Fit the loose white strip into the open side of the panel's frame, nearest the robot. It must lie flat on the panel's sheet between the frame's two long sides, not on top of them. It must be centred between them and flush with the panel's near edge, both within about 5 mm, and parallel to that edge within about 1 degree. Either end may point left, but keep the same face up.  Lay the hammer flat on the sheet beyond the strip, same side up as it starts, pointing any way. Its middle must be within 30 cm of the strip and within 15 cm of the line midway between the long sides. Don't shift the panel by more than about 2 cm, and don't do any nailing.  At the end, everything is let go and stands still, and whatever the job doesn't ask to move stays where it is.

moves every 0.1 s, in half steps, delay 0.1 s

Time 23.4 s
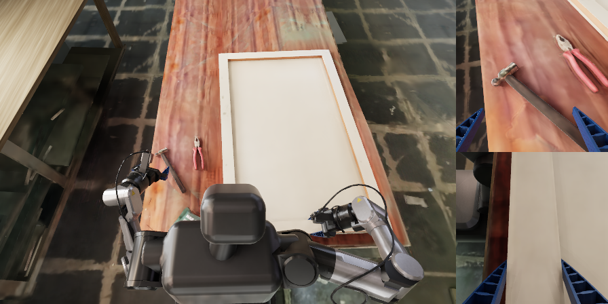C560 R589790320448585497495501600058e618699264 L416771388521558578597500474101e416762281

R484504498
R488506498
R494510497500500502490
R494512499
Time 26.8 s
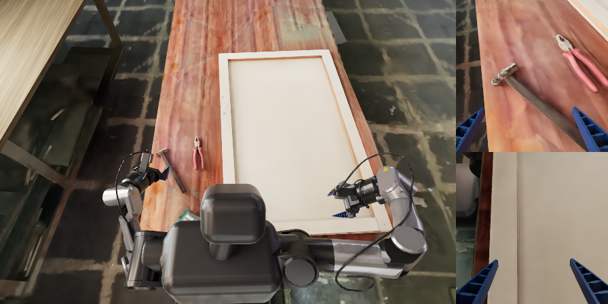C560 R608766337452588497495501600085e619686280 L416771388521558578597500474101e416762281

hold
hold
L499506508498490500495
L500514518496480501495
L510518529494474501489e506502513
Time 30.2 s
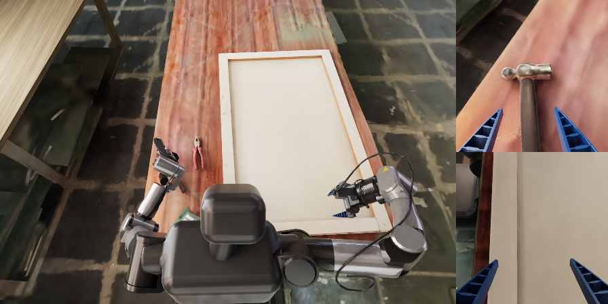C560 R608766337452588497495501600085e619686280 L416791408466573559587500549059e413752309

L502520498500500500492
L501522496498500500495
L500516498
L498512498
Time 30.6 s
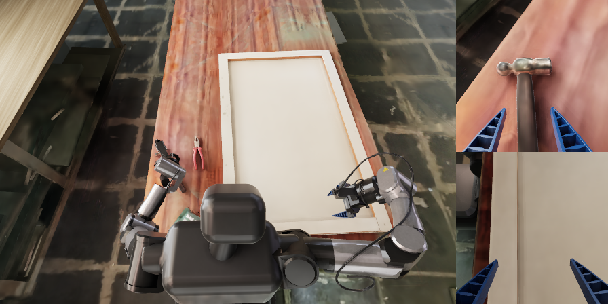C560 R608766337452588497495501600085e619686280 L417795408467573559587500549051e413752308

L498512498
L498512498
L497514496
L498508498
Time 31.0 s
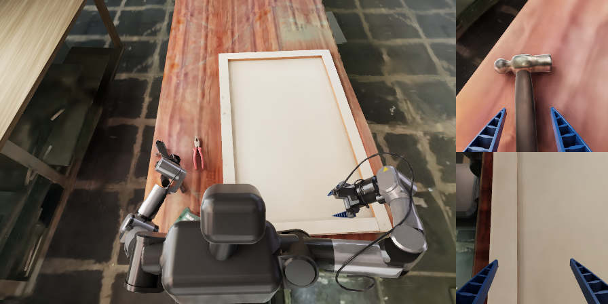C560 R608766337452588497495501600085e619686280 L417797408467573559587500549051e413752308

L498504498500500502460
L498502498500500502460
L498500500500500502464
L498500500500500500480
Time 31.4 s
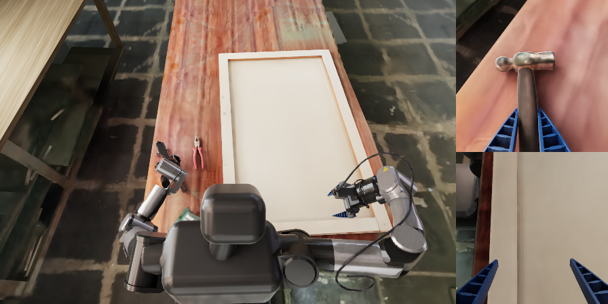C560 R608766337452588497495501600085e619686280 L417798408466573559587500550021e412752308

L498500500500500500480
L498500500500500500480
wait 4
L506470497500504500490
L512442496500508500490
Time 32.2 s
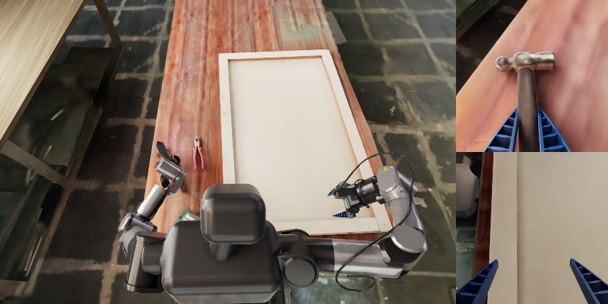C560 R608766337452588497495501600085e619686280 L417797407466574559587501549021e411751308

L533420493504518499490
L554416483504528499490
L565448477502530500490
L563480475502526500490
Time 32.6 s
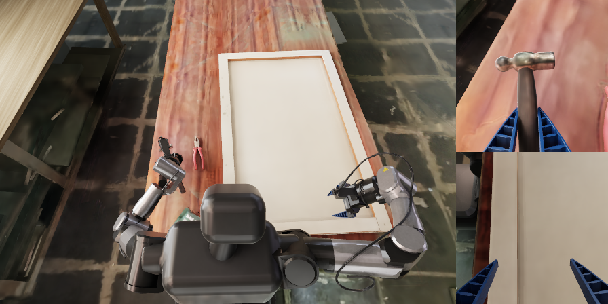C560 R608766337452588497495501600085e619686280 L426783404476573564594500535021e408749308

L563498471500524500490
L563496471502526500490
L567494471502528500490
L565494473500526500490
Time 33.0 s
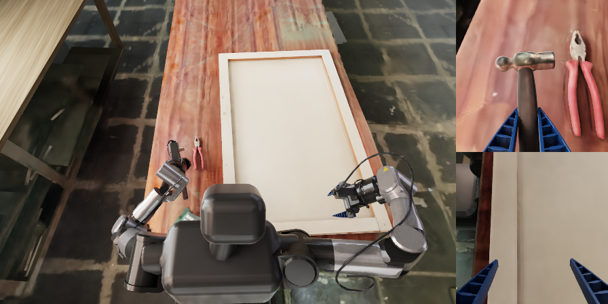C560 R608766337452588497495501600085e619686280 L439782399488573568599500517021e406750306

L565492473502526500490e488492500
L567492473502528500490e484488500
L567492475502528500490
L567490475502526500490
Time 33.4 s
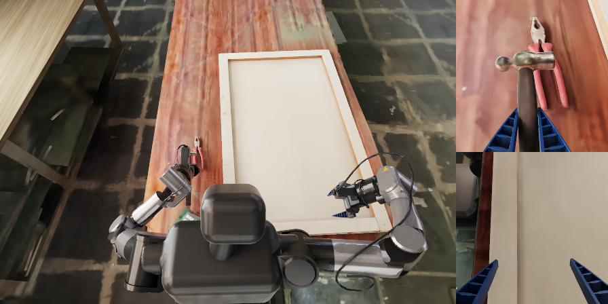C560 R608766337452588497495501600085e619686280 L453781393502573569600500497021e405749305

L567490473502528500490
L567490475502528498490
L567490475502526498490e492484515
L569490472504526499490e491482521
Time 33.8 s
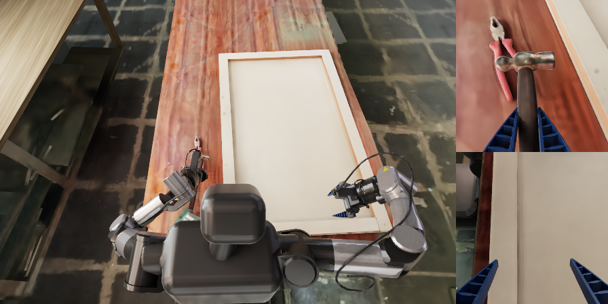C560 R608766337452588497495501600085e619686280 L466781387515573567598500478021e405748306

L567490475504528499490
L567492473502528500490
L567490473502526500490
L575488472502526498490
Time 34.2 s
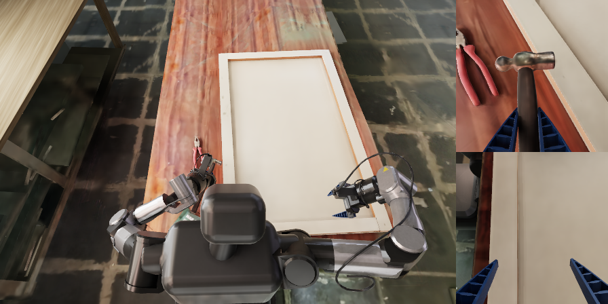C560 R608766337452588497495501600085e619686280 L479780381527572564592501460021e404746309

L575488472503526495490e507486525
L573490472503526495490e506484527
L567492471504526499490
L548492481502518498490
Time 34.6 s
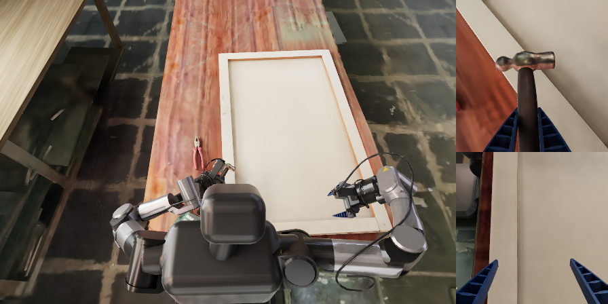C560 R608766337452588497495501600085e619686280 L493779375540571559582501443021e407745314

L550492481501516496490
L562492477504520497490
L575490470505524495490
L552492479503516495490
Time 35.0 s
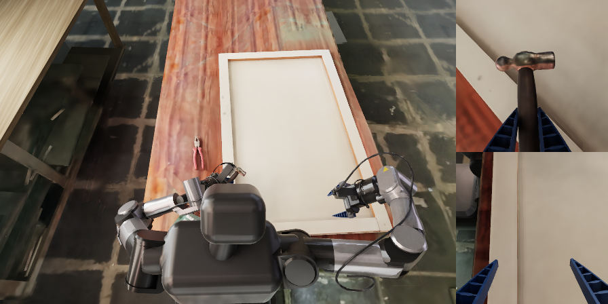C560 R608766337452588497495501600085e619686280 L505778370548569554574501432021e410745316

L550492479503516495490e515494518
L563492475503520495490e523494521
L573490470503522495490
L552492479503514495490
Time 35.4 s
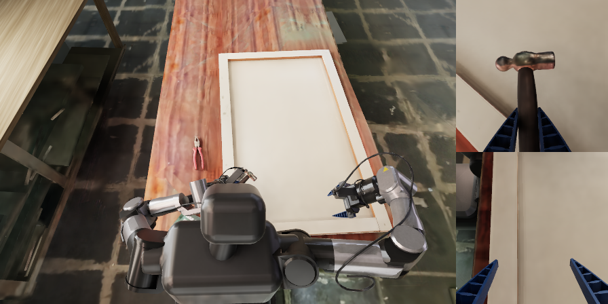C560 R608766337452588497495501600085e619686280 L516777365557567548564500423021e414745319

L552492479503514495490
L561492474503518494490
L572488468505520491490
L550494479503514495490
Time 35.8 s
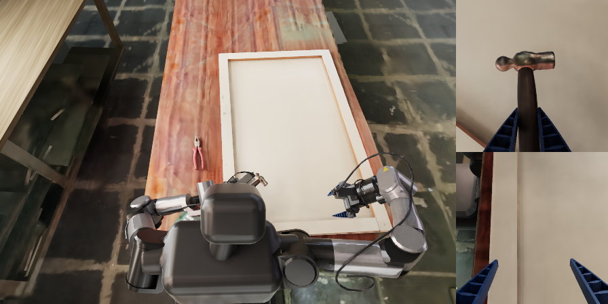C560 R608766337452588497495501600085e619686280 L527776360564564543555500416021e420746322

L551492477503514495490
L563490473503518494490
L574488466503520492490
L550492479503514494490
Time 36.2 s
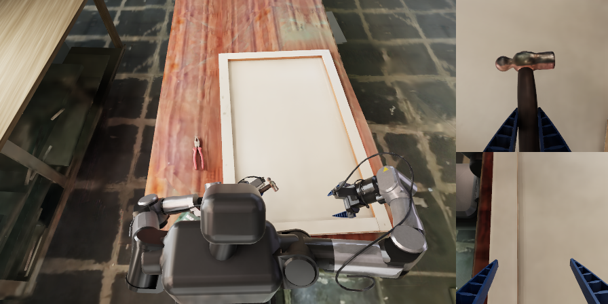C560 R608766337452588497495501600085e619686280 L539776355571561536545501411021e426746323

L551492477501514494490
L561492474501518494490
L574488466503520492490
L550492479503514494490
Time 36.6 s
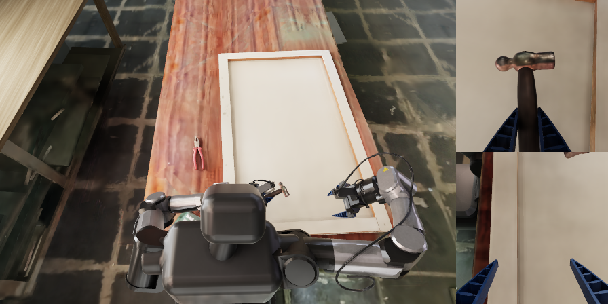C560 R608766337452588497495501600085e619686280 L550775350577557528534500406021e433746325

L551494477501514494490
L561496474501516494490
L572492466501520492490
L546494480501512494490
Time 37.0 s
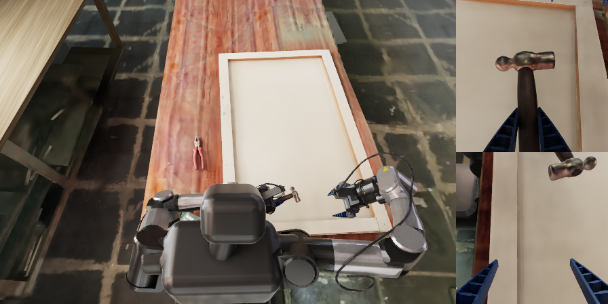C560 R608766337452588497495501600085e619686280 L561775345582554520523500403021e440745327

L531522492
L529550494502504498490e522504495
L521538491e514496502
L514528496
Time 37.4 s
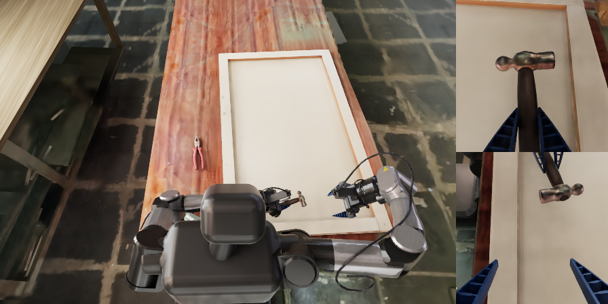C560 R608766337452588497495501600085e619686280 L568781343583553517520500402021e444745327

L516530498
L509526495
L507520495
L511518494
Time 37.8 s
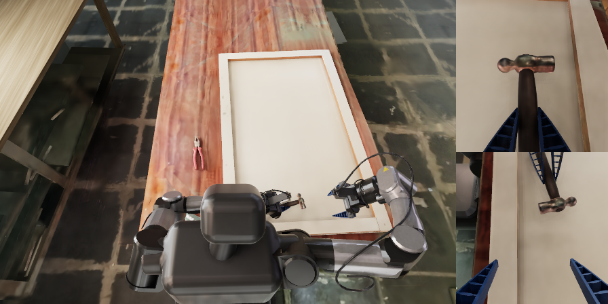C560 R608766337452588497495501600085e619686280 L569787344583553517519501402020e446746326

L509522495e508496503
L507510495e507492507
L506506497
L506508499
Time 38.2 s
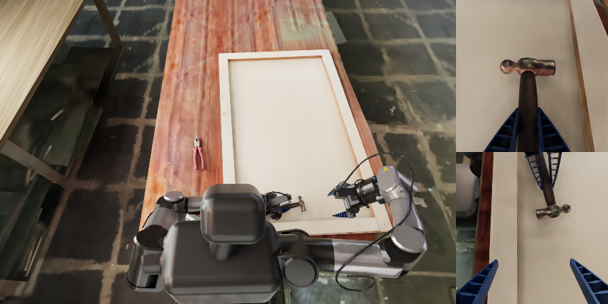C560 R608766337452588497495501600085e619686280 L570791343583553517519500402020e447746326

L506508499
L507506495
L507506495
L507506495
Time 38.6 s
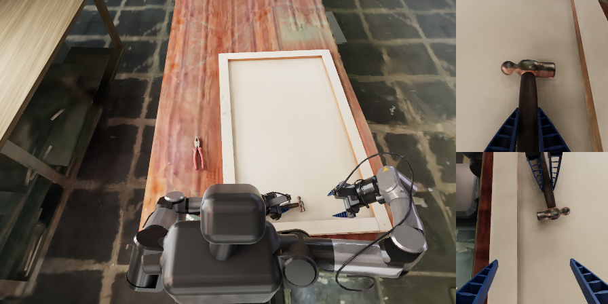C560 R608766337452588497495501600085e619686280 L570794344583553517519501402020e447746326

L507506495e507494505
L503506495e505492507
L501506496
L499506496
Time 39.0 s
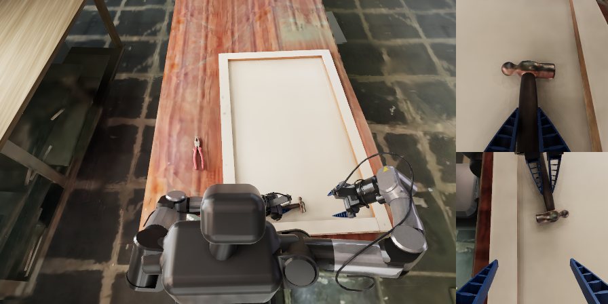C560 R608766337452588497495501600085e619686280 L571794344584551516519500402020e448745326

L498506498
L498506498
L497506496
L497506496
L498506498
L498506498
L498506498
L498506498
L498506498
L498506498
L498506498
L498506498498500502526
L498506498498500502526
L502500498500500500520
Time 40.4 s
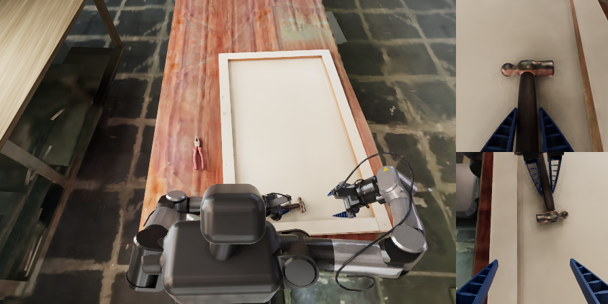C560 R608766337452588497495501600085e619686280 L571796343584552516519500402033e448745326

L504492499
L504492499
L502494500
hold
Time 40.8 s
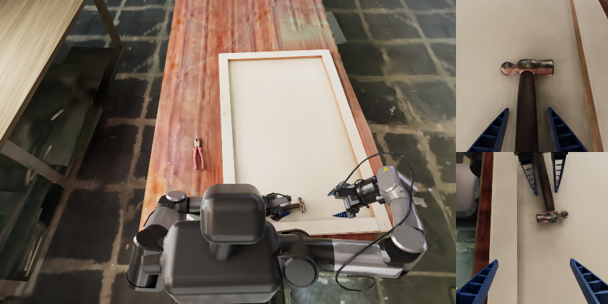C560 R608766337452588497495501600085e619686280 L571795343584552516519500402044e448745327

L475470495
L448442491
L432436491
L428442490
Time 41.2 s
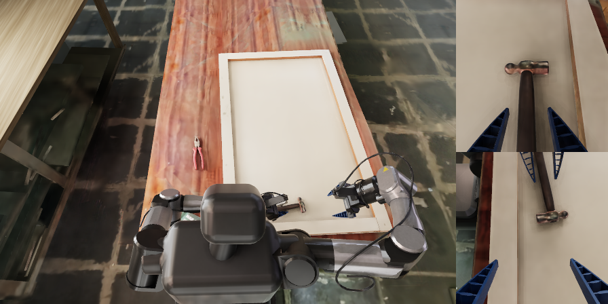C560 R608766337452588497495501600085e619686280 L564788342584552516519500402044e441744328

L426444488
L426444488
L428444488
L426444488
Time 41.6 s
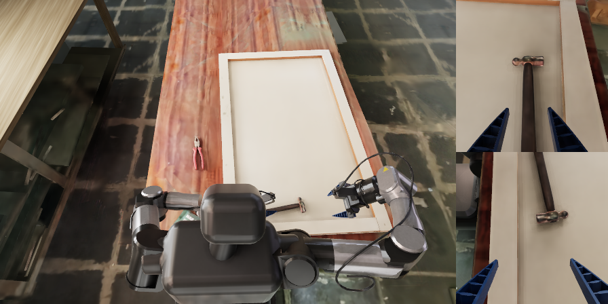C560 R608766337452588497495501600085e619686280 L549776339584552516519500402044e426740329

L457468494e458490492
L488492502e489504491
hold
hold
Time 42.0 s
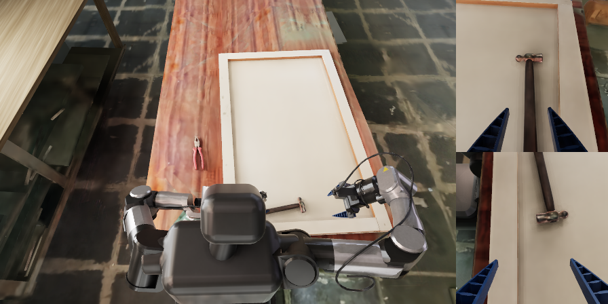C560 R608766337452588497495501600085e619686280 L542770338584552516519500402044e418737328

hold
hold
hold
hold
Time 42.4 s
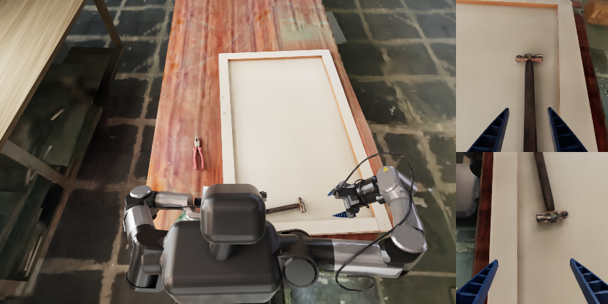C560 R608766337452588497495501600085e619686280 L542770338584552516519500402044e418737328

hold
hold
hold
hold
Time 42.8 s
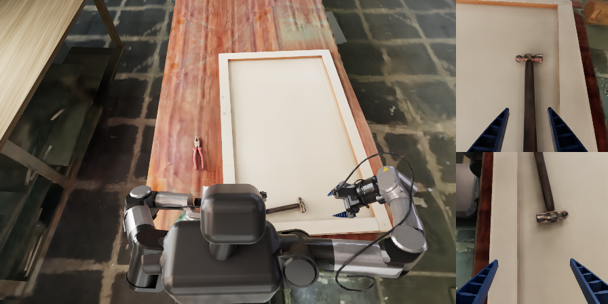C560 R608766337452588497495501600085e619686280 L542770338584552516519500402044e418737328

hold
hold
hold
hold
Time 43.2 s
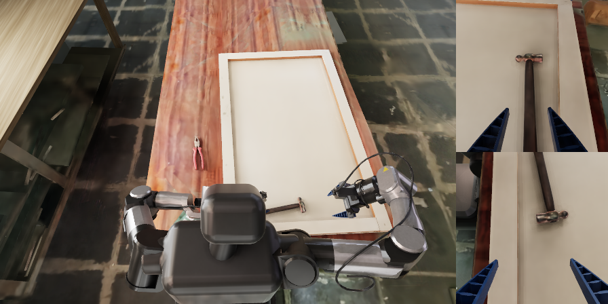C560 R608766337452588497495501600085e619686280 L542770338584552516519500402044e418737328

done
